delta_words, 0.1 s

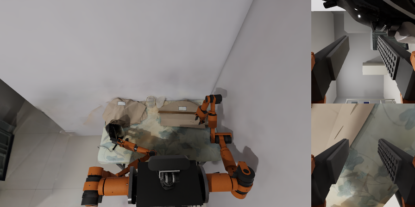R 331 1164 608, 0 100 0, 43 0 -90, 41. L -364 1111 426, -95 0 32, -1 100 -1, 41. Camera 1338, -2 82 57, 100 3 0

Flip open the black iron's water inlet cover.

R left 3 tipaway 0 open 2 L left 2 away 10 tipaway 0 open 2
